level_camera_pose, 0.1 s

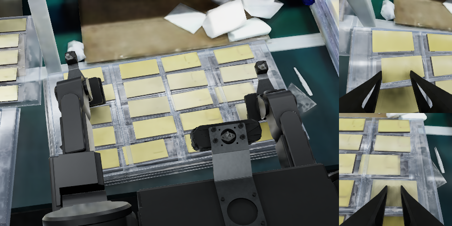R 220 1138 933, -14 77 62, 98 0 21, 29. L -215 1137 959, 4 82 57, 97 -16 17, 62. Camera 1170, 0 78 62, 100 0 0
R555785483486577562598500521029 L446784490504582557597484517062

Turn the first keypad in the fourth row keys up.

R556791480488581557598500521030 L452779492506581558598483514061
